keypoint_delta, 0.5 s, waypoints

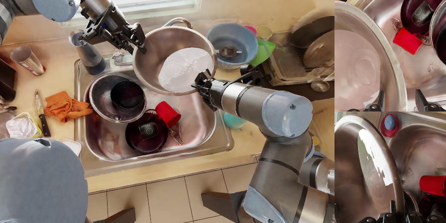R 95 523 294, -40 71 58, 41 70 -58, 11. L -96 520 428, 49 86 -14, -83 51 23, 45. Camera 895, 0 93 37, 100 0 0

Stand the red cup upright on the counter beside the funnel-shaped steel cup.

R549488522507508495498493508 L500462456468505527452532488
